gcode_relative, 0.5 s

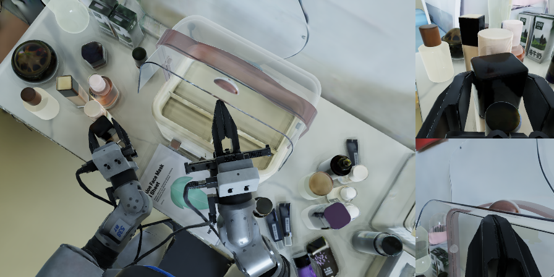R 302 86 335, 70 64 32, 68 -73 0, 0. L 206 290 89, 53 84 -9, 85 -53 -1, 42. Camera 164 17 863, 17 11 -98, 54 -84 0

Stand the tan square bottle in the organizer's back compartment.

T1 G91 G1 X-19.4 Y-16.3 Z-15.6 A0.0 B0.0 C0.1 S0.0
T2 G91 G1 X-0.9 Y-2.8 Z23.7 A0.0 B0.0 C-0.1 S28.0
